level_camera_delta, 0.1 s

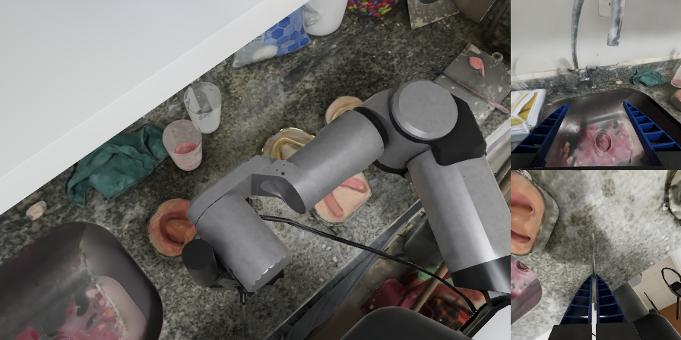R -21 862 171, 0 100 3, 100 0 3, 5. L -401 779 30, -44 25 86, 89 -1 46, 102. Camera 1093, 0 92 40, 100 0 0

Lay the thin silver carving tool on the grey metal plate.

R498493502501500501495
